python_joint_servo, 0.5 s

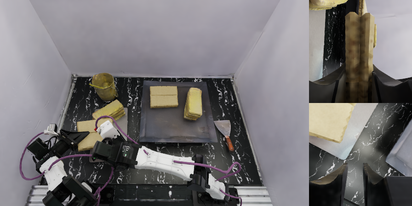R joints 78 125 127 -64 37 29, 193 164 197, 68 25 -69, 53 -81 23, 25. L joints 50 66 32 -17 78 -31, 247 337 179, 84 -53 -15, 5 -20 98, 28. Camera -82 31 985, 53 -2 -85, 0 -100 3
right.servo_j([1.363, 2.186, 2.223, -1.109, 0.653, 0.515])
right.gripper.move(0.025)
left.servo_j([0.872, 1.154, 0.550, -0.290, 1.359, -0.537])
left.gripper.move(0.028)

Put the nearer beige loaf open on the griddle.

right.servo_j([1.327, 1.982, 2.047, -1.102, 0.725, 0.525])
right.gripper.move(0.031)
left.servo_j([0.777, 1.097, 0.611, -0.173, 1.250, -0.766])
left.gripper.move(0.025)
